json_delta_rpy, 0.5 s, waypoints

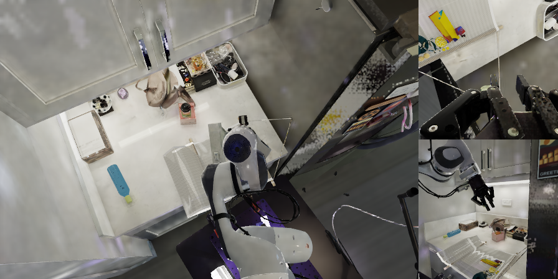R 349 -146 321, 27 -40 -88, 81 -40 43, 28. Camera 92 186 1379, 28 -19 -94, -56 -83 0

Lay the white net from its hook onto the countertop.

{"arm": {"position": {"x": 0.9, "y": -2.2, "z": 1.1}, "rotation": {"roll": 0.1, "pitch": 0.0, "yaw": 0.1}}}
